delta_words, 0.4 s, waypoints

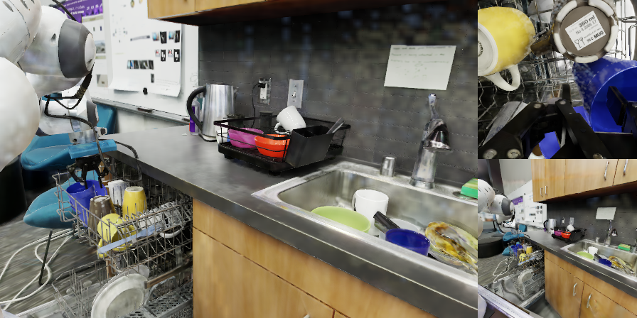R -491 413 1022, 7 100 5, -81 9 -57, 42. Camera 304, 1 28 96, 100 -4 0

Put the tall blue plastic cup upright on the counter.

R left 2 down 8 away 7 tipaway 1 tipleft 1 close 40
